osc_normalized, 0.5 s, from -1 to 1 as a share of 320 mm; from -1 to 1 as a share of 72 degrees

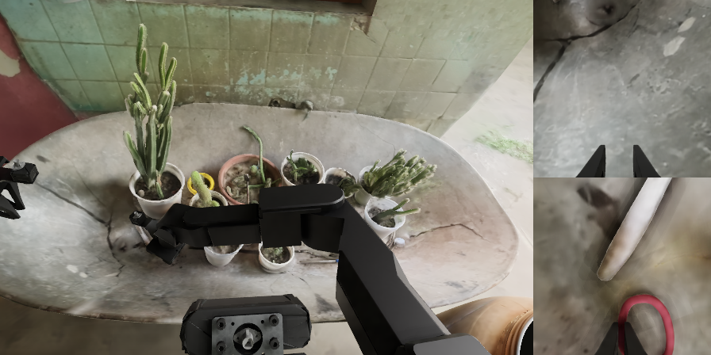R 376 183 32, 5 30 -95, 89 -44 -9, 4. L 368 416 251, 1 -18 -98, -100 -2 0, 17. Camera 46 8 720, 64 -12 -76, -9 -99 8

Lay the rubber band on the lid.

[-0.031, -0.011, 0.192, 0.007, -0.019, 0.002, 1.00, 0.000, 0.000, 0.000, 0.000, 0.000, 0.000, 0.64]
